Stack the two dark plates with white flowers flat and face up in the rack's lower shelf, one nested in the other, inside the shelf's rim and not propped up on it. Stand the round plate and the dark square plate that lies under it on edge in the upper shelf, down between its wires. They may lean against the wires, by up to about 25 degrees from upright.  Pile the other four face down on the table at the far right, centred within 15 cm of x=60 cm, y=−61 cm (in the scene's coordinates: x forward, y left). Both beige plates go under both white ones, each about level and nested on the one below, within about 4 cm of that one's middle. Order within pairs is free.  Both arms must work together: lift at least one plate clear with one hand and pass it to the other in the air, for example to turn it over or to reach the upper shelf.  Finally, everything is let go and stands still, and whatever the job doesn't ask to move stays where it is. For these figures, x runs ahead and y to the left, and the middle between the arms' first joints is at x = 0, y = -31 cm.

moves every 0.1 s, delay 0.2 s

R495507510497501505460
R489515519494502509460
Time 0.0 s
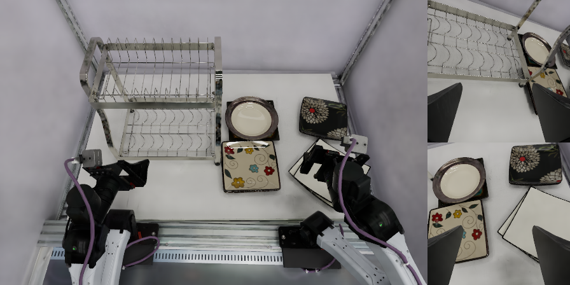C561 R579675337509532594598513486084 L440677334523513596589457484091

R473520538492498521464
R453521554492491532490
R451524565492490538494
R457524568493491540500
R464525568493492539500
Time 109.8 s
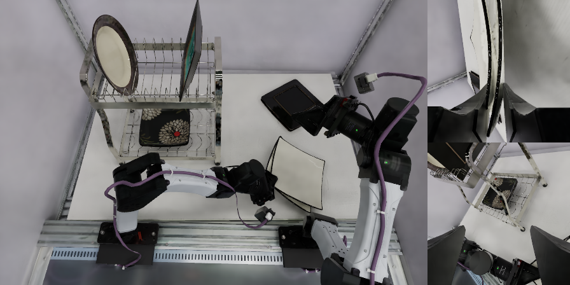C561 R556640349434515573565560547085 L551716329578561513441579485016

R492508483490495511500 L479374505523467462490
R492508485490495510500 L475367503524469458490
R493509486490495509500 L471362502524470455490
R493507487491495509500 L467361499523472453490
R493508487491496508500 L463361499521473451490
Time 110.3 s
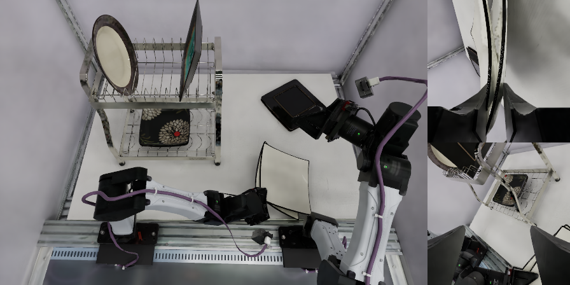C561 R554639345430513571559566546085 L539712316573559535440580492016

R493509486490495508500 L459366499518476450490
R493510487490495508500 L454373500514479450490
R492512487489494509500 L444384500510484451490
R491514486488494510500 L435393499507489452490
R490518485486493511500 L430401502503495452490
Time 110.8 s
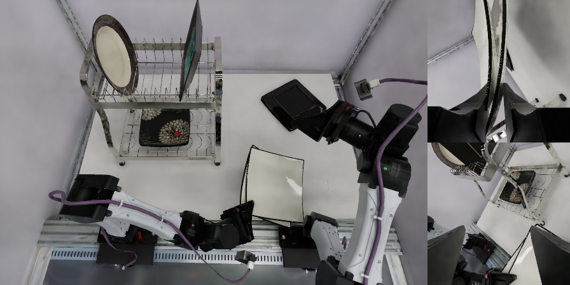C561 R553639343428512568555570546085 L525701306579544543449586504017

R489521485485493512500 L429407508501497452490
R488525485482491512500 L435412523497494452490
R487529485481490513500 L441417534495490452490
R486531485479489513500 L460422534494486458490
R484536484477488515500 L475428529495486465490
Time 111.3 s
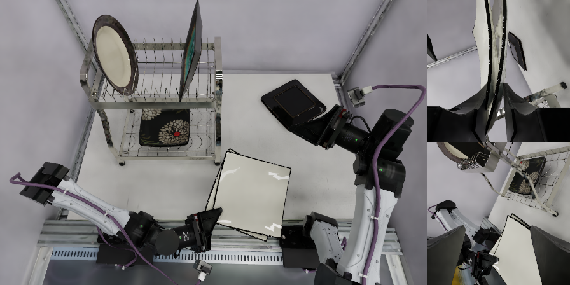C561 R551645341423513563546579540085 L501693300592525529471595511017

R483536483476487515500 L487434523496487471490
R483537483475487515500 L491439518497489473490
R485532484477488513500 L492438516496490472490
R486530486478489512500 L493437515496490472490
R490521489483492509500 L493438515495491471490
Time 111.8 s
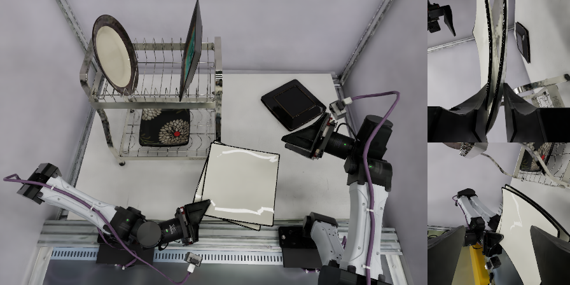C561 R547659338415516550531592523085 L497690304592519534476596512017

R493514490487494508500 L493439514494491471490
R495506491491495506500 L494441511492493471490
R495504491493495505500 L497446506491496472490
R496505491493496505500 L500454501491499475490
R496505491493496505500 L503461497492502479490
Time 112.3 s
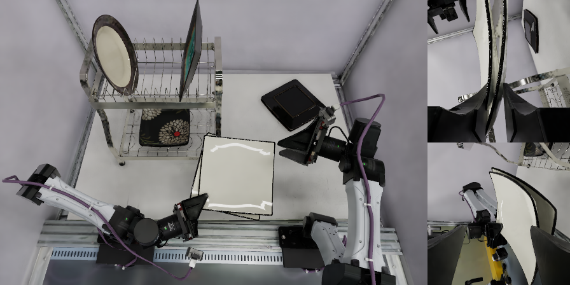C561 R546662337413517546527595517085 L494684309590510543483598513017

R496505492493496505500 L505467494492504482490
R497503494494497503500 L505474493494505485490
R498501496496498502500 L505481493495505488490
L505487493496505491490
L504492494497504494490
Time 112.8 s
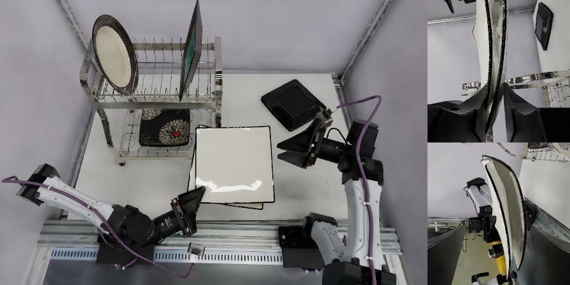C561 R545664335410516542522597511085 L494677309589502545494599508017

L504495494498504495490
L503495495498504496490
L502495497498503496490
L501495498498502496490
L500495500498500496490
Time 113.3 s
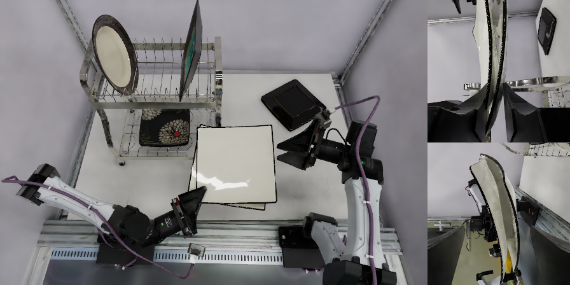C561 R544664335410516541522597510085 L495676308591500542496600507017

L499496501498499496490
L498495502498499496490
L498496502498499496490
L498495502498499496490
L498495502498499496490
L498495502498499496490
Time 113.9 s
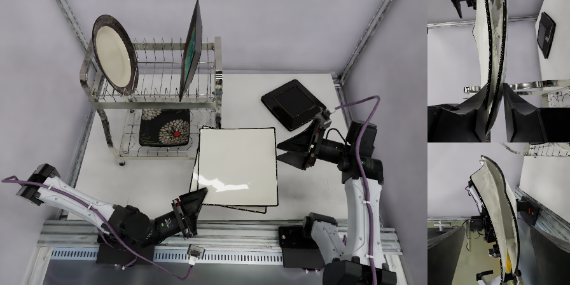C561 R544664335410516541522597510085 L496676308591500541497600507017

L498495502499499496490
L498495501499499497490
L498495501499499497490
L498495501499499497490
L499495501499500497490
L499495500499500497490
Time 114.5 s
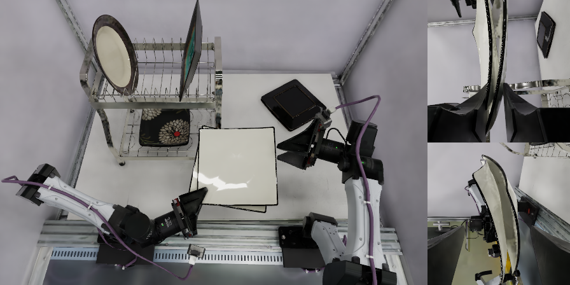C561 R545664335410516541522597511085 L495676308591500541497600507017

L500495500499500497490
L500495500499500497490
L500496500499500497490
L500495500499500497490
R499505494503503501500 L500495500499501497490
R497510488505504503500 L500495500499500497490
R496516483506506505500 L500495500499500497490
R496515481506507506500 L500495499499501497490
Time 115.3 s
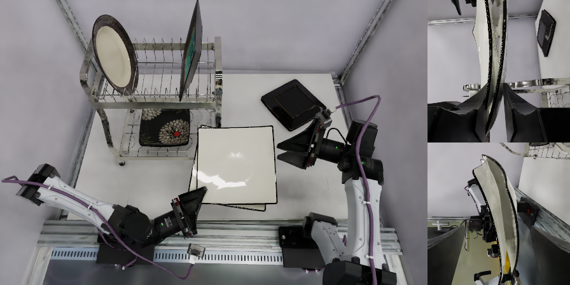C561 R544666332411513543522596515085 L495676308591500542497600506017

R497513486505507506500 L500495500499500497490
R497514489503507507500 L500495500499500497490
R490511497500503505500 L500495499499501497490
R483507503498499503500 L500495500499500497490
R476504509496495501500 L500495500499500497490
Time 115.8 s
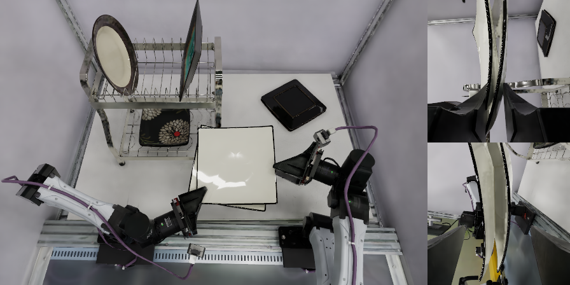C561 R541671324412504547518595526085 L495676308591500542497600506017

R475508514495496499500 L500495500499500497490
R476511519494498498500 L500496500499500497490
R476511520495499498500 L500495500499500497490
R485507518497502498500 L500495500499500497490
R493503515500504499500 L500495500499500497490
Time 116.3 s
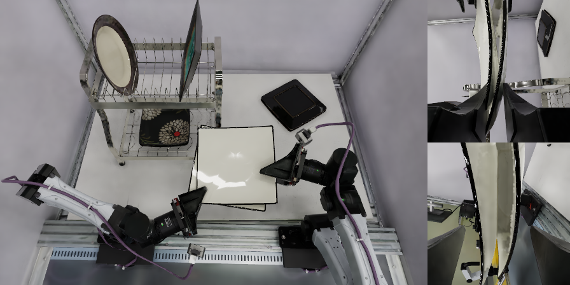C561 R530672323405507532515596525085 L495676308591500542497600506017

R500500512501506500500 L500495500499500497490
R501498509501505501500 L500495500499500497490
R501499508500505501500 L500495500499500497490
R501499507500504501500 L500495500499500497490
R501500506499503501500 L500495500499500497490
